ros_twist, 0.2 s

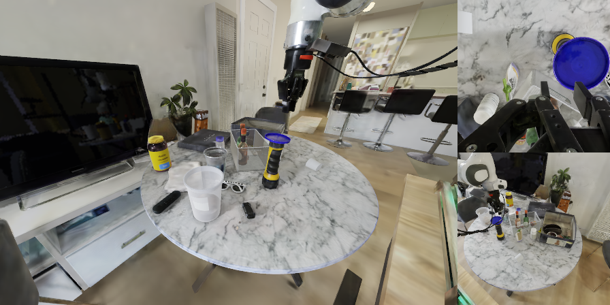R 487 66 301, 2 -3 -100, 2 100 -3, 32. Camera 227 547 391, 69 -57 -45, -64 -77 0

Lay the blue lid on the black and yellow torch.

twist: {linear: {x: 0.002, y: 0.002, z: 0.008}, angular: {x: 0.00, y: 0.01, z: -0.01}}
gripper: {position: 0.032}
